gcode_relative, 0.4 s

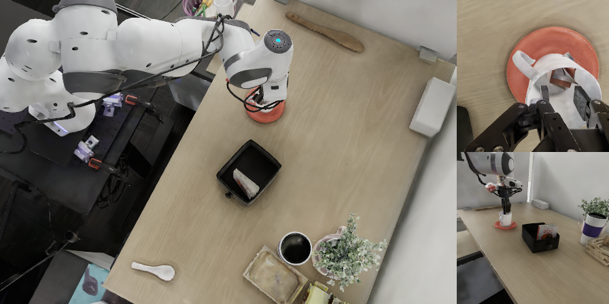R 573 293 70, 1 0 -100, 30 95 0, 34. Camera 683 -221 1292, -12 23 -97, 91 41 -1

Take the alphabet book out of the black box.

G91 G1 X14.7 Y-76.7 Z34.4 A0.0 B-0.1 C-1.8 S46.6
